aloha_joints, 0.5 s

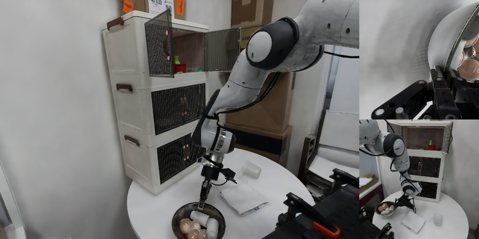R joints -1 74 4 -85 42 127 -78, 506 154 62, -34 59 -73, -56 50 66, 9. Camera 22 472 612, 86 -43 -29, -46 -88 -5
[-0.024, 1.300, 0.075, -1.491, 0.738, 2.209, -1.363, 0.11]

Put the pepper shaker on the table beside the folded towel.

[-0.021, 1.293, 0.077, -1.504, 0.739, 2.227, -1.364, 0.34]
